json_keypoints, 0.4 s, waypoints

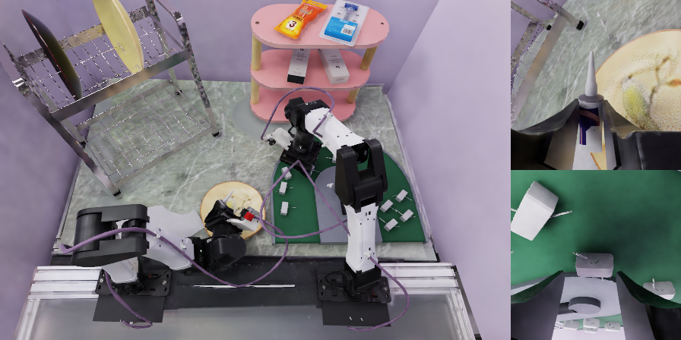R 364 -194 56, -3 -2 -100, 91 -41 -2, 57. L 206 72 86, 98 -11 -16, -19 -74 -65, 26. Camera -175 -9 962, 50 -1 -87, 2 -100 3
{"right": {"points": [368.3, -191.8, 176.4, 329.2, -178.1, 57.4, 399.3, -209.2, 55.5]}, "left": {"points": [88.1, 85.2, 105.6, 201.6, 55.6, 71.3, 210.1, 89.2, 101.0]}}

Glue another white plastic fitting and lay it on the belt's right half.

{"right": {"points": [370.4, -194.5, 163.0, 332.6, -180.5, 43.7, 402.4, -211.3, 42.4]}, "left": {"points": [88.1, 85.2, 105.6, 204.0, 65.1, 79.7, 207.7, 79.8, 92.7]}}
